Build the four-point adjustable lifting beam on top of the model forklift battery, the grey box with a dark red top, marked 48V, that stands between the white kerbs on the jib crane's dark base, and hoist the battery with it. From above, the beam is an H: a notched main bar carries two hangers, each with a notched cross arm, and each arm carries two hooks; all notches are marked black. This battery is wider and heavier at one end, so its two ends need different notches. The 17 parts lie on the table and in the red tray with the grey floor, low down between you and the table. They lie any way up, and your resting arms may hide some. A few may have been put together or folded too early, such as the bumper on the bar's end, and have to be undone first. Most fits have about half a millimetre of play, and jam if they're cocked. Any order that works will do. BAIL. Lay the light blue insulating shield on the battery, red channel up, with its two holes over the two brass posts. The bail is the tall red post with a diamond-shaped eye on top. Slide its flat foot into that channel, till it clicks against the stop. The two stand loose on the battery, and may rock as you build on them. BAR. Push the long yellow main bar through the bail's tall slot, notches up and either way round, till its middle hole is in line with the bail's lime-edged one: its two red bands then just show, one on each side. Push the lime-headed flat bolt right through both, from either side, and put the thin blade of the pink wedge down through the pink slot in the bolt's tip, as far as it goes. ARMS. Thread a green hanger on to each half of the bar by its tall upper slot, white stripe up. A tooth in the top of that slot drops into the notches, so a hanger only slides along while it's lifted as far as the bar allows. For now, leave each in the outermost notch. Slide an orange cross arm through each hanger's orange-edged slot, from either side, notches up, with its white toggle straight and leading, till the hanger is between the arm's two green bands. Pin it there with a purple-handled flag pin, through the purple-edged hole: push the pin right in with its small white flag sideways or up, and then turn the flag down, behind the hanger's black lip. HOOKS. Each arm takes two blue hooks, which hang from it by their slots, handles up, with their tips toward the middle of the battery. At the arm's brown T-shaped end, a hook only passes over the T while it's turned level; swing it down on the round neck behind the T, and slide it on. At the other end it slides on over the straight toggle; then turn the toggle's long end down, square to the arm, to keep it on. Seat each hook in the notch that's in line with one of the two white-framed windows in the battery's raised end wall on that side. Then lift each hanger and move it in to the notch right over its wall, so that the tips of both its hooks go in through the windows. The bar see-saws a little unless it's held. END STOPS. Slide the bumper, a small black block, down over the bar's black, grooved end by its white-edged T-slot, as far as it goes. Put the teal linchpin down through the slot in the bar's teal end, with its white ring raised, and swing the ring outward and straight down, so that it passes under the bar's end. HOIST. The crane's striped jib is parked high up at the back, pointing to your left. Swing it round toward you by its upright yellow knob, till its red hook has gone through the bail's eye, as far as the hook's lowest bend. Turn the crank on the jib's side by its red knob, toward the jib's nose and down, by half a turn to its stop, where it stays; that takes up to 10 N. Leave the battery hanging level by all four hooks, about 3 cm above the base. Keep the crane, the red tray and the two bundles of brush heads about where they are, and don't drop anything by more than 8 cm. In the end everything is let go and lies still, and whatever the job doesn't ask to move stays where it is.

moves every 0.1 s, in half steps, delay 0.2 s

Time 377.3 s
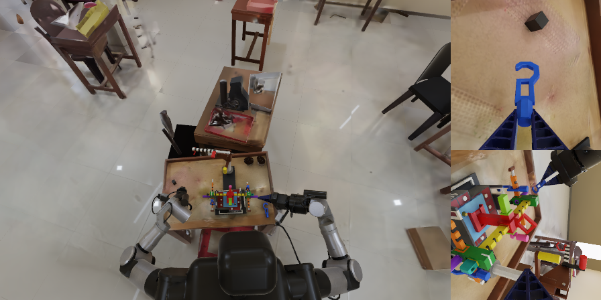C560 R539771330412544520458410513000e616752249 L433806348482583553515449585015e405753258

L519486517492468482490
L519488517492466482490
L520486519493466483490
L522488518493466483490
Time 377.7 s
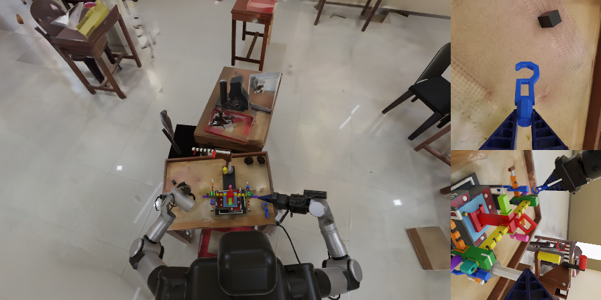C560 R539771330412544520458410513000e616752249 L436803351481589542487455588015e413755267

L523488517493466483490e527482542
L524488518494466485490e524478542
L523488519495466487490
L527492519495464484490
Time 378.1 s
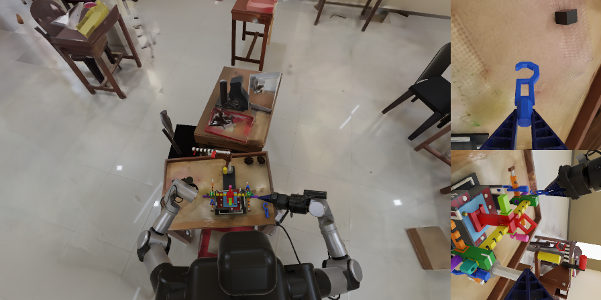C560 R539771330412544520458410513000e616752249 L441801354483593533460463584015e420753276

L528492521495464484490
L529492522496464486490e526476533
L529492522498464485490e521474532
L528494525499466487490
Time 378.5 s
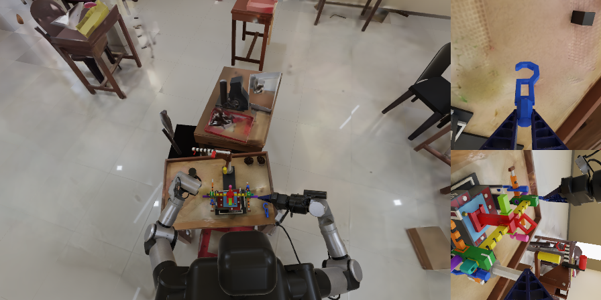C560 R539771330412544520458410513000e616752249 L447800357486596525436472571015e427751282

L535496524499464487490
L536494526501464486490
L536496526501464486490
L539498528503464485490e526478522
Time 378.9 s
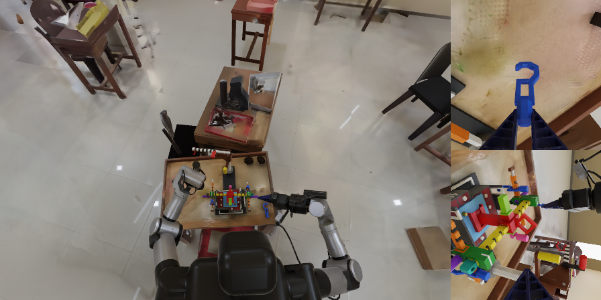C560 R539771330412544520458410513000e616752249 L453799362489597521417480552015e433747288

L542498529503466485490e526476522
L539500531502466487490
L546502531504464486490
L546504529505470488490
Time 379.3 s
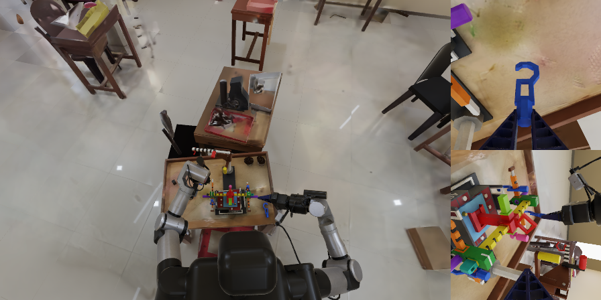C560 R539771330412544520458410513000e616752249 L461799367494598520405489529015e439744292

L540504525504476491490
L529502518503482494490
L522502515503488494490
L520502511502490496490e507486508
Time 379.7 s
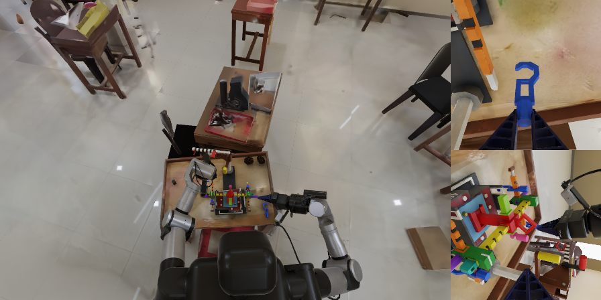C560 R539771330412544520458410513000e616752249 L469800372497598522400496508015e447742294

L518502511501492497490e505484509
L508500509502496499490
L508500507502494499490
L513500506501494497490
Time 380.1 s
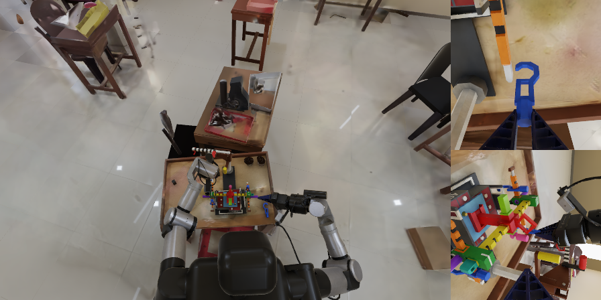C560 R539771330412544520458410513000e616752249 L473800374499597523400498502015e449740295

L514500508
L511500507501494497490
L511500507503494498490
L508500507
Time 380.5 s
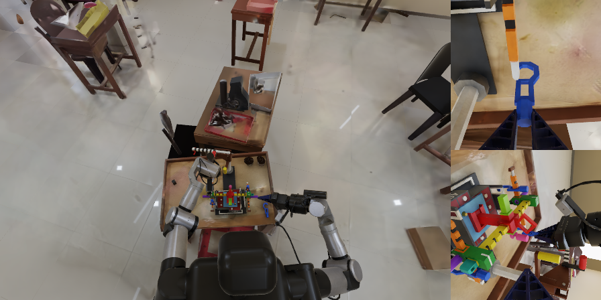C560 R539771330412544520458410513000e616752249 L474801375499597523400499499015e451739296

L506500503e496492505
Le495490503
L496498505
L502498503
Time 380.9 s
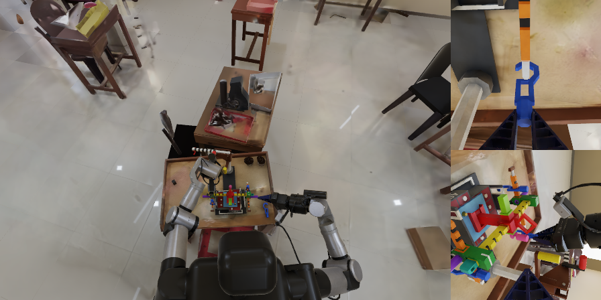C560 R539771330412544520458410513000e616752249 L476801376500597524400501497015e451739296

hold
hold
hold
hold
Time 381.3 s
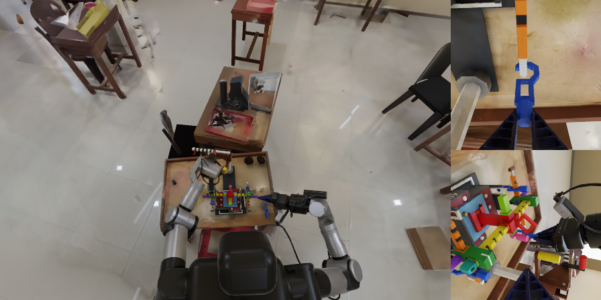C560 R539771330412544520458410513000e616752249 L476801376499597524400500497015e451738296

hold
L500500496
L499500491
L498502489
L498502489499500503490
L498502489
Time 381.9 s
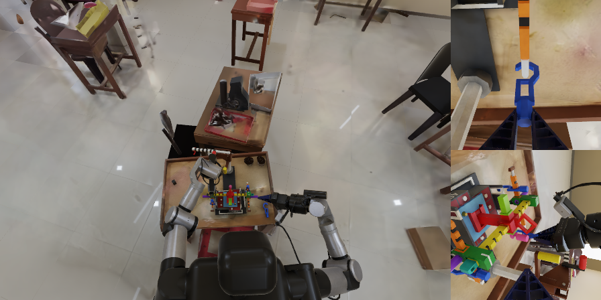C560 R539771330412544520458410513000e616752249 L476801375500597525400500497015e450739296

L499502491
L498502497
hold
hold
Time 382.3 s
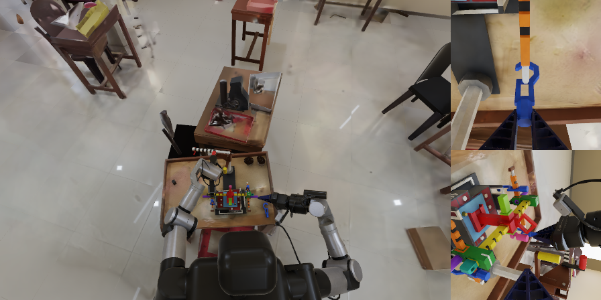C560 R539771330412544520458410513000e616752249 L476801374499597524400500497015e449740295

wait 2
L499500494
L498500489
L497502488
L499502491501500497490
L499502491
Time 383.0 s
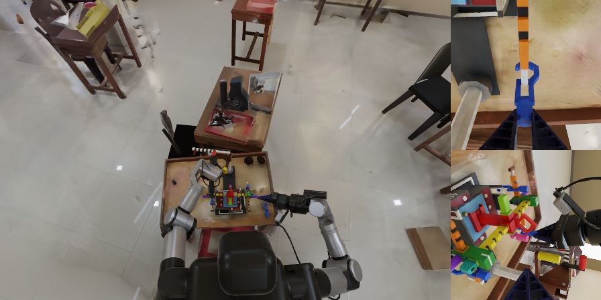C560 R539771330412544520458410513000e616752249 L476801373498597524400499497015e448741295

L500502488
L501500486e483500498
L499500491e484496500
L498500492
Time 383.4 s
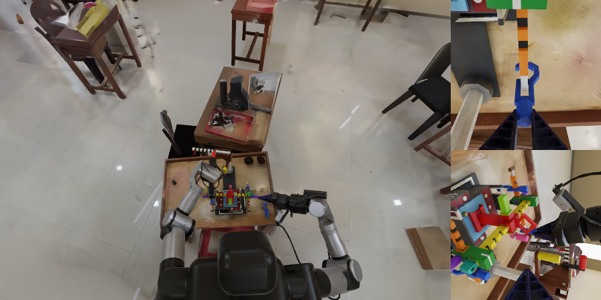C560 R539771330412544520458410513000e616752249 L476801370500597525400501496015e446743294

L503500489
L501502486
L499502491
L499502491
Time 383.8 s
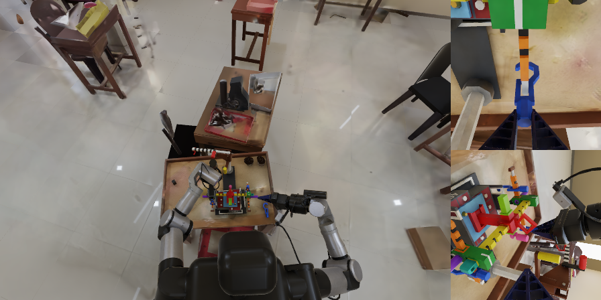C560 R539771330412544520458410513000e616752249 L476801369500597525400500497015e444743293

L500502488
L499502487e486498499
L499500491e485494502
L499500491
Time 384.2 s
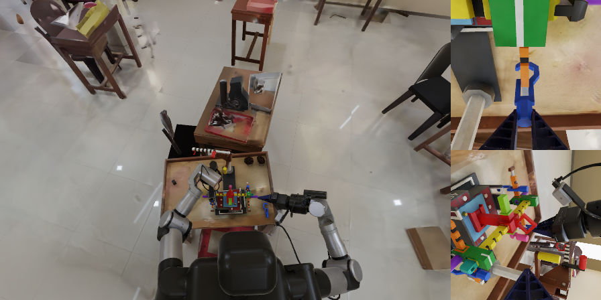C560 R539771330412544520458410513000e616752249 L476801367500597525400501496015e443744292

L504498491
L500502488
L498502489
L500500488
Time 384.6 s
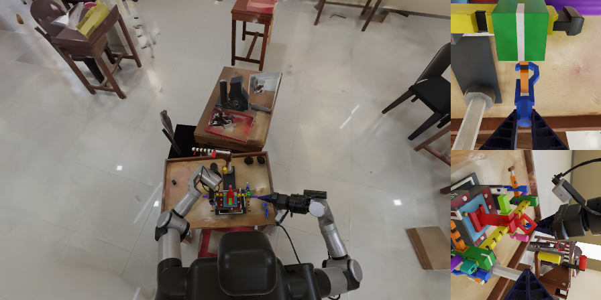C560 R539771330412544520458410513000e616752249 L476801365500597525400500497015e440744292

L500500488e488496500
L499502487e486494499
L500500493
L502500492
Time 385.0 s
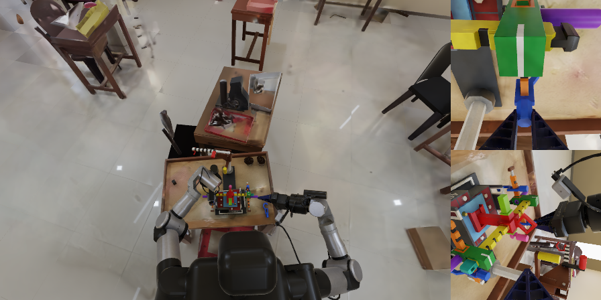C560 R539771330412544520458410513000e616752249 L476801363499597524400500496015e438745291

L500502488
L501502486
L501500490
L500500488
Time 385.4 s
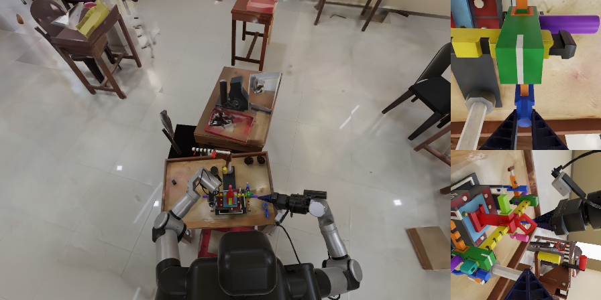C560 R539771330412544520458410513000e616752249 L476801361500597525400500497015e437745291

L499502487
L499502487
L499502491e491496501
L499502491e491494501
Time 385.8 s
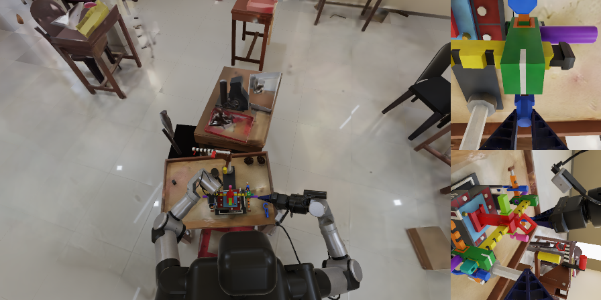C560 R539771330412544520458410513000e616752249 L477801359500597525400501497015e436745290

L501498490
L503498489
L500502488
L500502488
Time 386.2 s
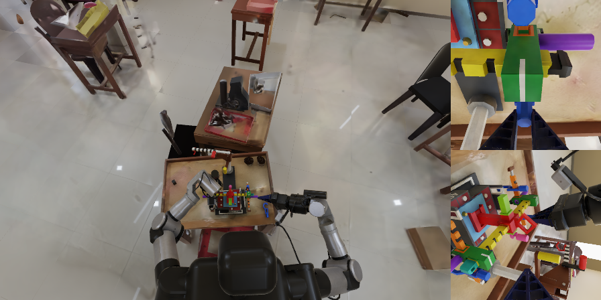C560 R539771330412544520458410513000e616752249 L477801357500597525400500497015e434745290

L499502487
L499502487
L498502489
L500502488
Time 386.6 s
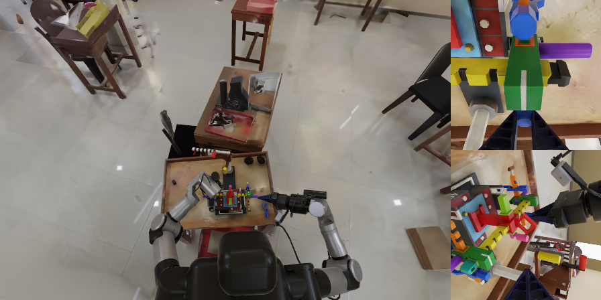C560 R539771330412544520458410513000e616752249 L477801355500597525400501497015e433746289

L499502487
L499502487
L499500491
L500500496
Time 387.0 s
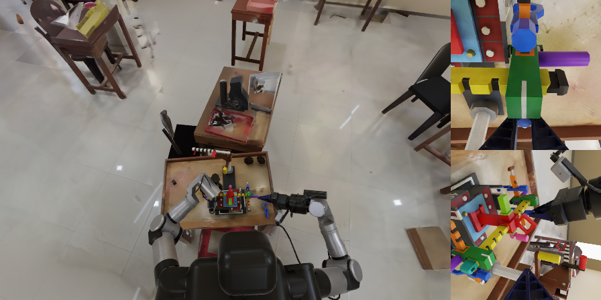C560 R539771330412544520458410513000e616752249 L477801353500597525400501497015e432747288

hold
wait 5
L501504497503502501490
L500508496507504500490
L502510496
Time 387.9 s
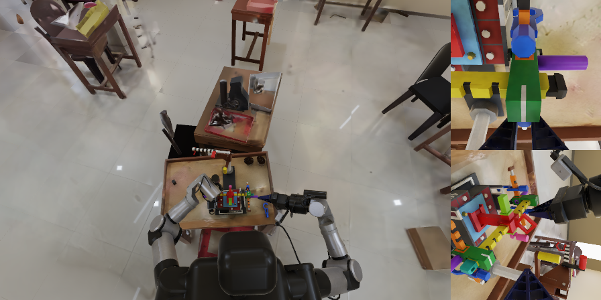C560 R539771330412544520458410513000e616752249 L477801352499597525400500497015e432747287

L502510499
L503506501
L502504499
hold
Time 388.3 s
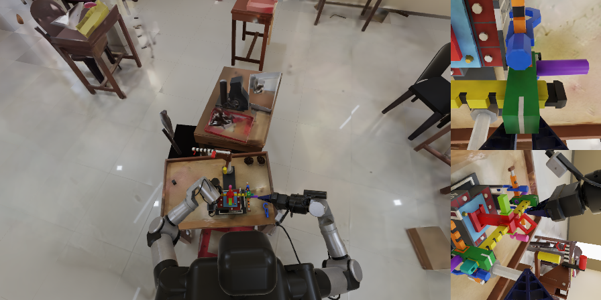C560 R539771330412544520458410513000e616752249 L477802352500596528400500498015e431749286

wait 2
L503500501500500500514
L501500502500500500512
L501500502500500500510
hold
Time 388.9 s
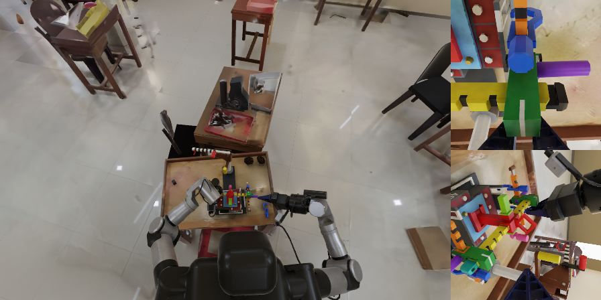C560 R539771330412544520458410513000e616752249 L477803352500596528400500498020e431749286

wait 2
L501486497
L500474493
L500456488
L498444485
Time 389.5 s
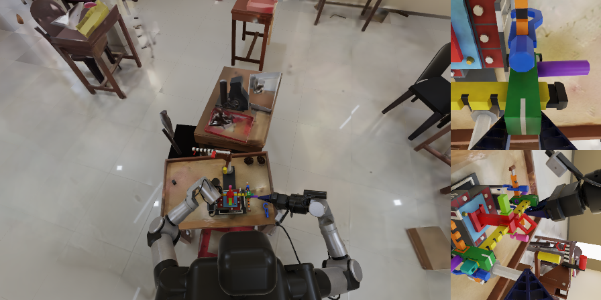C560 R539771330412544520458410513000e616752249 L477802351500596527400500498026e431748286

L492464507498490489475
L485490530492480479475
L478508529489472474486
L477510520491472473500
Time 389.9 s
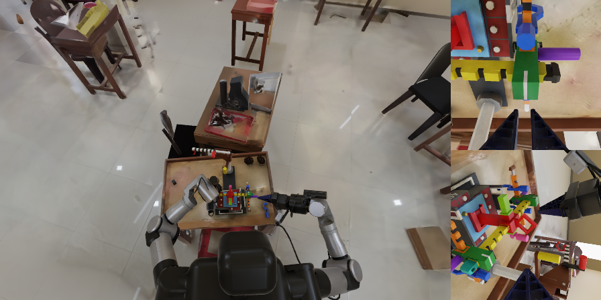C560 R539771330412544520458410513000e616752249 L477794351504596526400505494007e429746287

L481512511490474471500
L483512510490474471500
L486512508490474471500
L486512508490474471500e502526480
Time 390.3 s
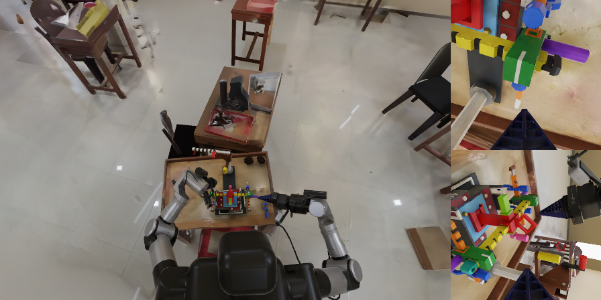C560 R539771330412544520458410513000e616752249 L473795355519596522406524475000e427748285

L488510507492474470500e507530480
L493510504491474468500
L495508507491476468500
L493506508491476468500
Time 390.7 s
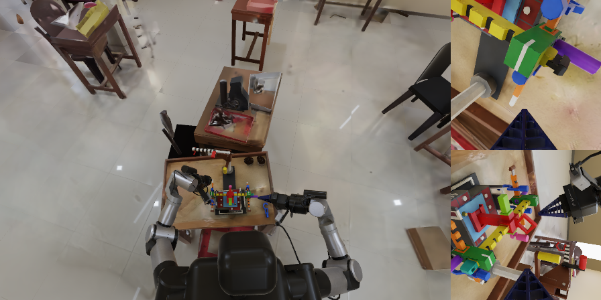C560 R539771330412544520458410513000e616752249 L472797357535591521419541457000e427752281

L496506509491476468500
L496508509491476468500e519526485
L499506510491478468500e525526488
L499504510490478467500
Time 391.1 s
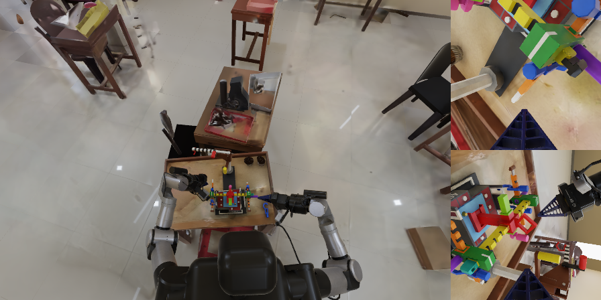C560 R539771330412544520458410513000e616752249 L471798359551582524439555443000e427756278

L500502512493478467500
L500504512491478468500
L499504505493486481500e519512496
L500502507495488484500e522510499
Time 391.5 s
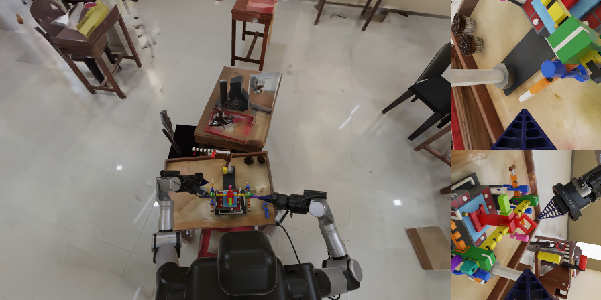C560 R539771330412544520458410513000e616752249 L472798362565570528462563432000e430759276

L503498510494488478500
L499502510492486479500
L496502509491484477500
L496500509491482473500
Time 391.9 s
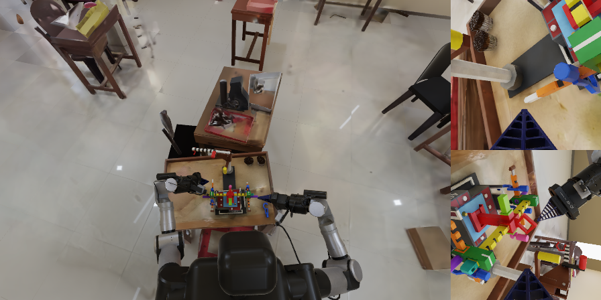C560 R539771330412544520458410513000e616752249 L472798364572562532478564426000e433761275

L493506504493486481500
L497504499498494492500
hold
hold
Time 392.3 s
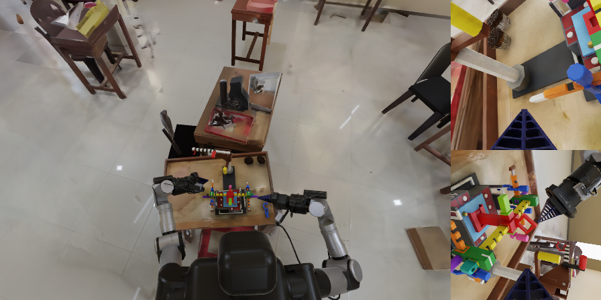C560 R539771330412544520458410513000e616752249 L471798365577553537494563422000e434762275

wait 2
L504502502499502498500
L506506503
L507506505498504501500
L506504503
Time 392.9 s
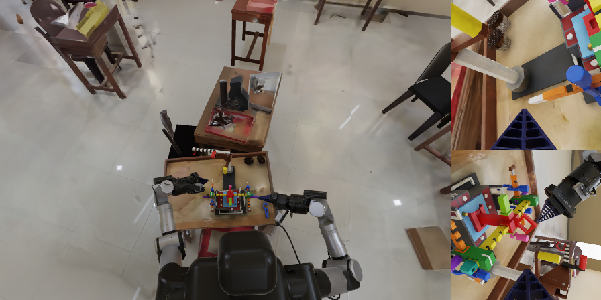C560 R539771330412544520458410513000e616752249 L472799365578552536495562422000e434762275

L506504503
L506508503
L509508504
L508504502
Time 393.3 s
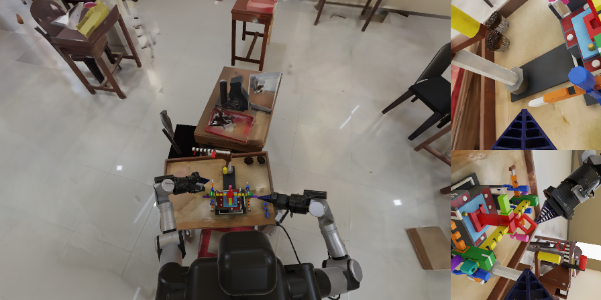C560 R539771330412544520458410513000e616752249 L473800366578552535494562422000e435761276

L506504503
L507506505
L509508504
L508506502
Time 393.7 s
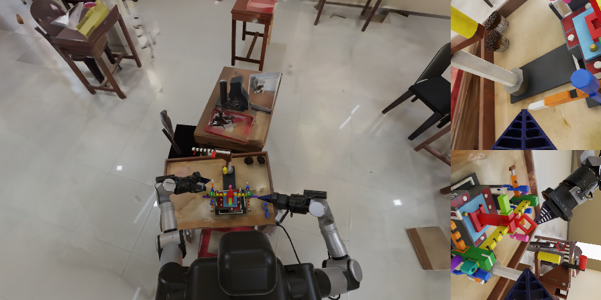C560 R539771330412544520458410513000e616752249 L474801367578552535494562422000e435761277

L508506502
L509506504
L509508504
L508506502
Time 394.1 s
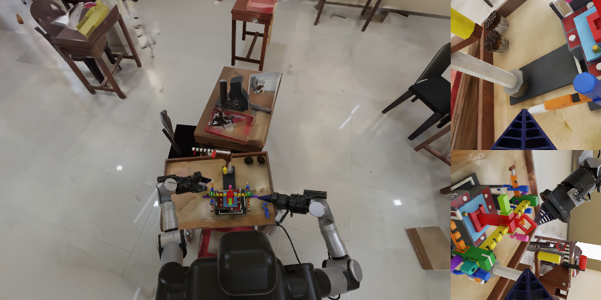C560 R539771330412544520458410513000e616752249 L476802367578552535494562422000e436761277

L508506502
L508506502
L509508504
L506506503
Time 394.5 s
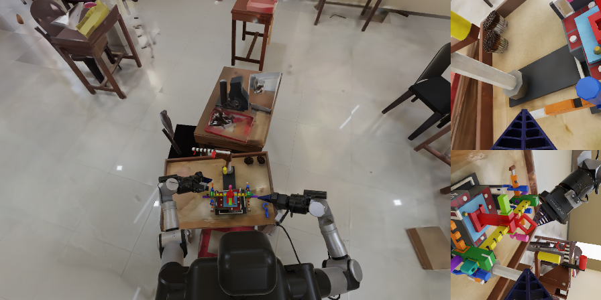C560 R539771330412544520458410513000e616752249 L477803368578552535494562422000e437760278

L506506503
L506508503
L508512502
L504508500
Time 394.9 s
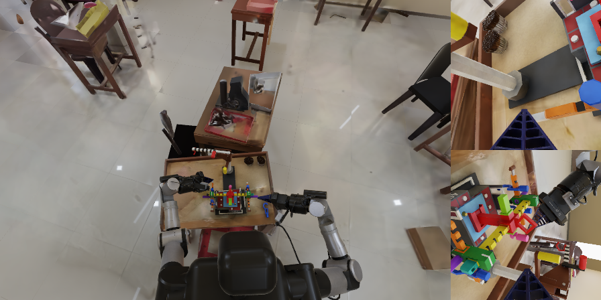C560 R539771330412544520458410513000e616752249 L478804369578552535494562422000e438760279

L502508499
L500510500
L501512502
L501506502
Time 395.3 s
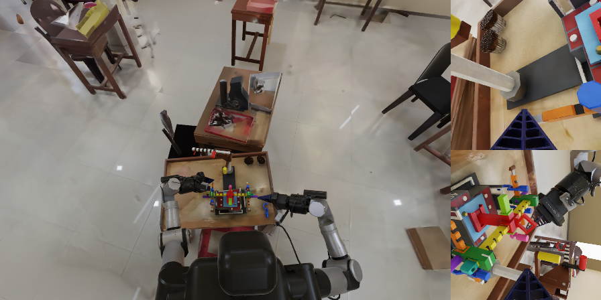C560 R539771330412544520458410513000e616752249 L479806369578552535493562422000e438760279

L501508502
L501510502
L501510502
L500508500
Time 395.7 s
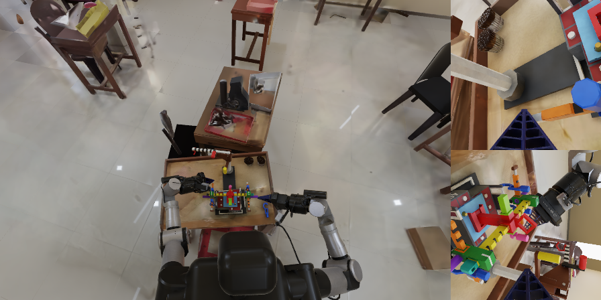C560 R539771330412544520458410513000e616752249 L479808369578552535493562422000e438759280

L499508503
L499510503
L499510503
L499508503
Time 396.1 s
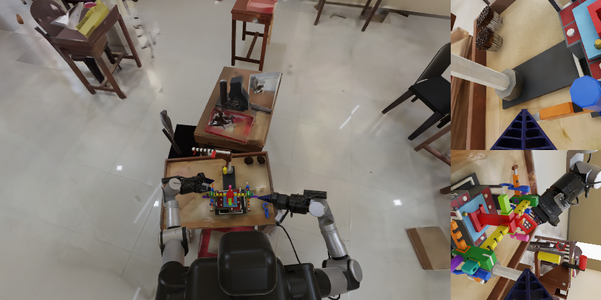C560 R539771330412544520458410513000e616752249 L479810369578552535493562422000e439759280

L498508504
L498512504
L499512503
L501508502
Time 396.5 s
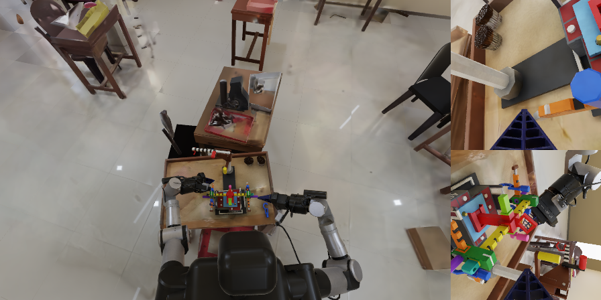C560 R539771330412544520458410513000e616752249 L479812370578552535493562422000e439757282

L500508500
L499510498
L500512496
L499506498
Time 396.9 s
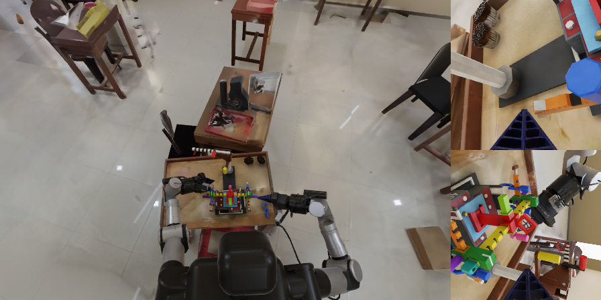C560 R539771330412544520458410513000e616752249 L479814371578552535493562422000e439756283

L499504494
L499504491
L502506487e488512486
L503504489e487508489
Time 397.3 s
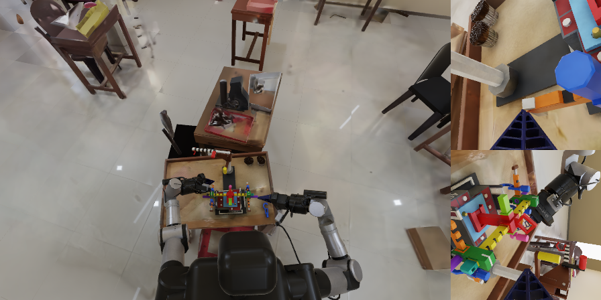C560 R539771330412544520458410513000e616752249 L479815370578552535494562422000e438756282

L496508486
L499502487
L499502487
L503502489
